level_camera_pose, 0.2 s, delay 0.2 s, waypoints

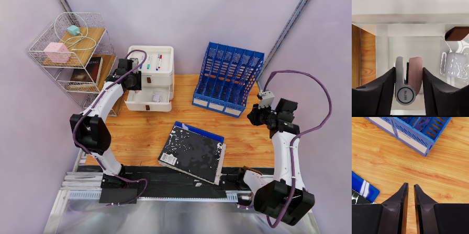R 366 664 402, -20 58 79, 97 0 24, 9. L -231 658 600, 4 68 73, 100 0 -5, 34. Camera 860, -1 86 51, 100 1 0
R592666350480558579597500524009 L442665400504568573600500495034

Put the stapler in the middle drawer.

R592666350481558579597501524008 L443666400505568573600500493000
